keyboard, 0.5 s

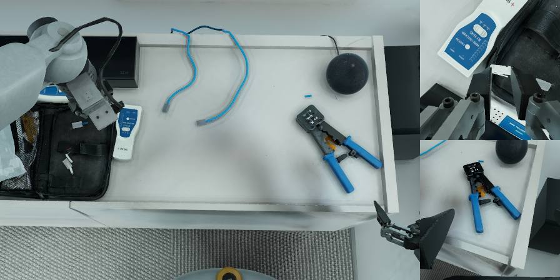R 368 929 146, -24 55 80, 96 0 28, 98. L -237 1016 336, 6 100 -6, -83 1 -56, 21. Camera 1091, 0 96 27, 100 0 0

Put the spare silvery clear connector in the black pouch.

L> a34 f39 s1 i1 e4 j1 x21
